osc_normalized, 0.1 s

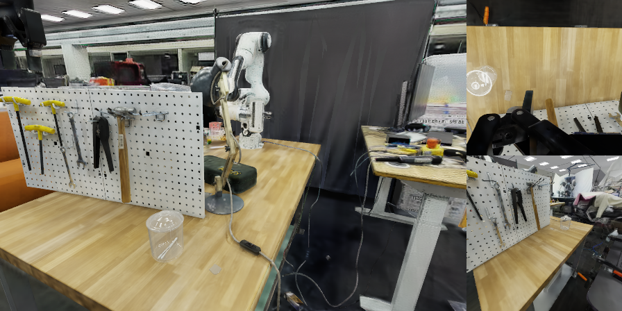R 392 152 459, -4 3 -100, -11 99 3, 88. Camera 170 -492 444, 82 49 -30, 52 -86 1

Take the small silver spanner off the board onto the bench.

[0.013, 0.009, -0.044, -0.080, -0.021, 0.084, -0.99]
